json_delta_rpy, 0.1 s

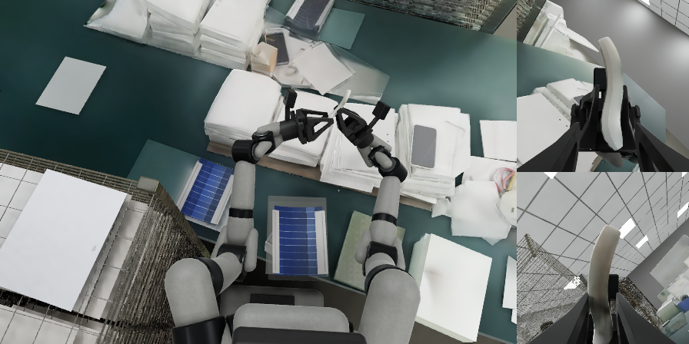R 583 -139 338, 32 68 66, 77 23 -60, 21. L 565 -106 322, 32 -95 8, -76 -20 61, 45. Camera 25 52 1212, 38 2 -92, 5 -100 0

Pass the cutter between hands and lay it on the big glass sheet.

{"right": {"grip": 0.00}, "left": {"position": {"x": 0.1, "y": -0.4, "z": 0.5}, "grip": 0.51}}
